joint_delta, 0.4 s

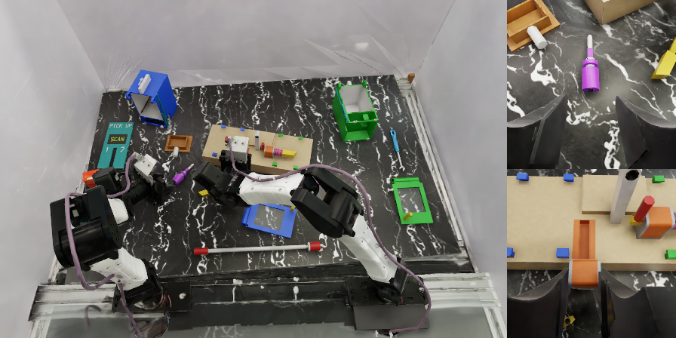R joints 60 132 92 -14 63 49, 374 69 64, 91 -21 -36, -22 -98 1, 30. L joints 21 91 23 30 55 33, 328 295 51, 72 -60 -35, -64 -77 -1, 50. Camera -184 18 967, 51 1 -86, -2 -100 -3

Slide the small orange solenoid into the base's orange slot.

R501499508501507506486 L500500500500500500501
